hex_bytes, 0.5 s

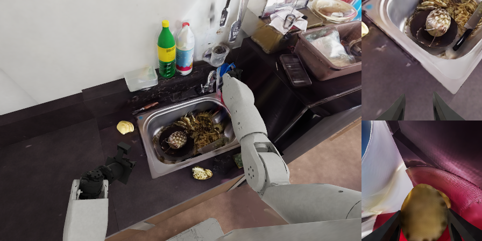R 287 761 683, 26 85 46, 90 -4 -44, 52. L -200 700 245, 30 75 59, 89 0 -46, 32. Base. Head -24 58. Camera 832, 0 84 54, 100 0 0

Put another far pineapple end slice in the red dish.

7AC82583F7EB7F47FC735800800800800800800A53800800800800800
